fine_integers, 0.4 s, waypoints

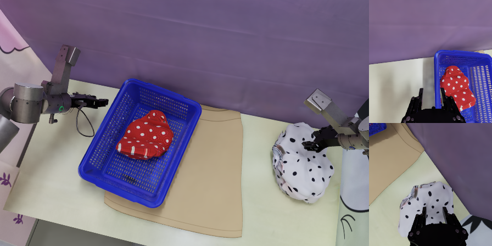R 498 -273 144, 19 29 -94, 83 -55 0, 40. L 460 360 155, 49 -31 -81, -14 -95 28, 40. Camera 113 7 1063, 35 9 -93, 25 -97 0
49832,-27345,14432,-25840,-13912,-4672,3984,46017,35952,15506,27270,-859,7536,3968

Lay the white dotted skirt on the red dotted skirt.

49939,-27930,14236,-25860,-13880,-4688,4028,46002,35947,15491,27265,-866,7538,3997
